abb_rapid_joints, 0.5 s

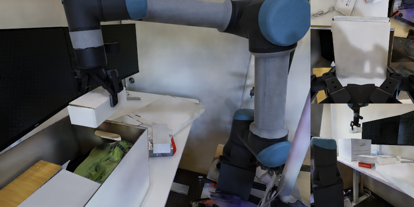R joints -148 -77 72 -80 -88 114, 401 421 368, -9 -1 -100, -99 -13 9, 76. Camera 47 796 588, 40 -82 -41, -90 -44 0
MoveAbsJ [-148.1,-77.4,72.2,-80.1,-87.6,114.3], vmax, fine, tool0;
g_MoveTo 75.8;

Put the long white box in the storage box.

MoveAbsJ [-145.6,-73.5,67.4,-79.4,-87.2,118.7], vmax, fine, tool0;
g_MoveTo 75.6;
